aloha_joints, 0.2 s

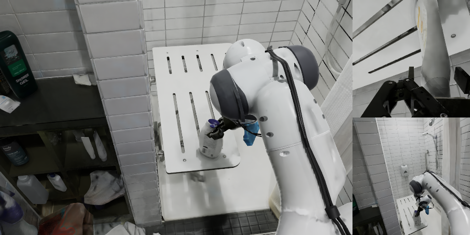R joints 22 57 -18 -104 101 141 -139, 617 105 -146, 28 49 -82, -87 50 0, 66. Camera -152 279 877, 63 -2 -77, -3 -100 0
[0.377, 1.002, -0.311, -1.815, 1.763, 2.457, -2.433, 0.75]

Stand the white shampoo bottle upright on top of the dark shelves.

[0.370, 1.004, -0.311, -1.810, 1.762, 2.450, -2.434, 0.28]
